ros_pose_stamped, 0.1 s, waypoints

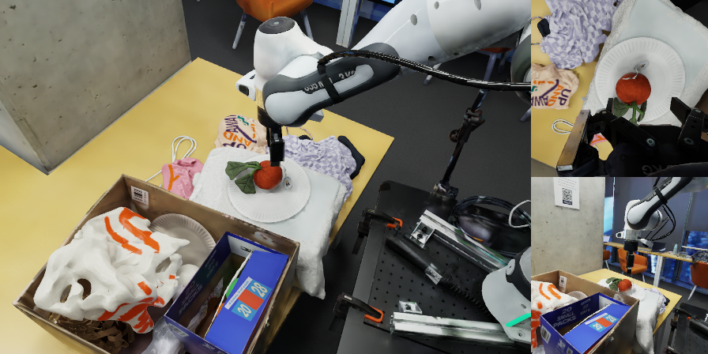R 628 -82 281, 0 1 -100, -50 86 1, 89. Camera 371 536 1010, 26 -57 -78, -91 -41 0
pose: {position: {x: 0.6281, y: -0.0820, z: 0.2808}, orientation: {x: -0.261, y: 0.965, z: 0.006, w: 0.004}}
gripper: {position: 0.0887}

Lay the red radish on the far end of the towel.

pose: {position: {x: 0.6389, y: -0.0827, z: 0.2774}, orientation: {x: -0.227, y: 0.974, z: 0.001, w: 0.001}}
gripper: {position: 0.0888}
